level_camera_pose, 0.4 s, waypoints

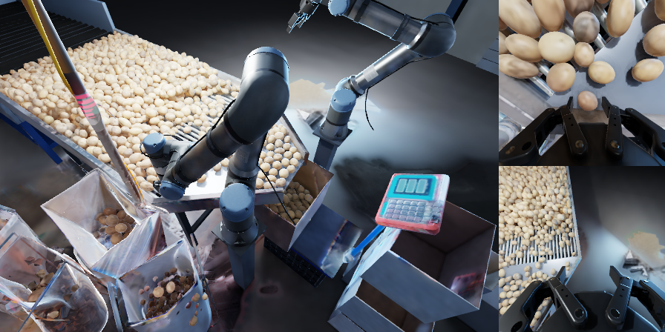R 215 472 1304, -38 87 32, 65 1 76, 87. L -327 868 584, 0 100 0, 97 0 25, 61. Camera 1110, -1 76 65, 100 1 0
R554618576462587532565501576087 L418717396500600500597500525061

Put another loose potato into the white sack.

L419719396501600500597499525056
